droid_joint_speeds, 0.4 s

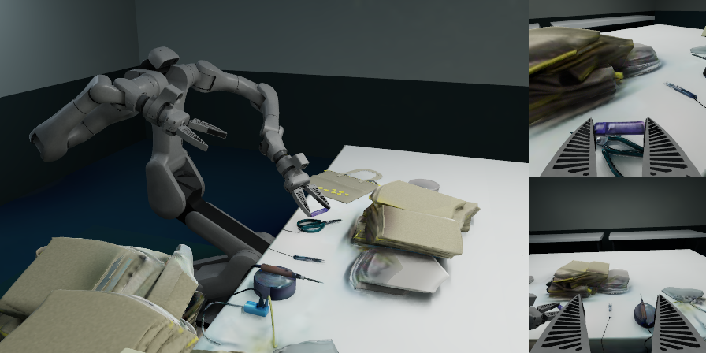R joints -136 -30 103 -167 135 -57 -37, 352 -334 385, 93 0 -38, -1 -100 -3, 119. L joints 20 50 96 -115 -84 12 37, 608 -27 68, 70 -44 -56, -53 -85 0, 84. Camera 997 -1668 808, -32 88 -34, 94 34 0

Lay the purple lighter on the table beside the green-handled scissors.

[0.00, 0.00, 0.00, 0.00, 0.00, 0.00, 0.00, 0.01, 0.05, 0.24, 0.01, -0.03, 0.07, -0.08, -0.12, 0.36]
